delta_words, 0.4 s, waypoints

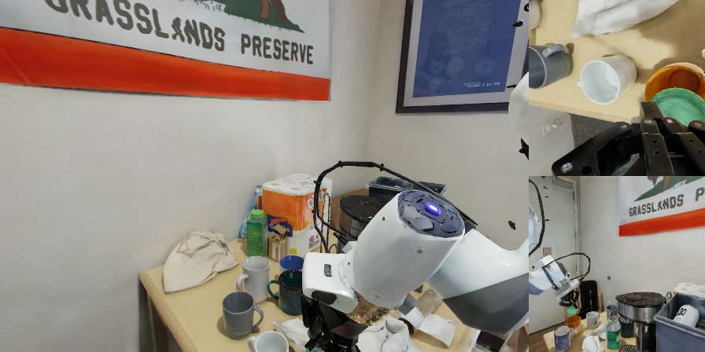R 89 403 394, -28 89 37, 54 46 -71, 3. Camera 575, 0 21 98, 100 0 0

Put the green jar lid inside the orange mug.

R left 2 away 3 tipaway 0 close 3
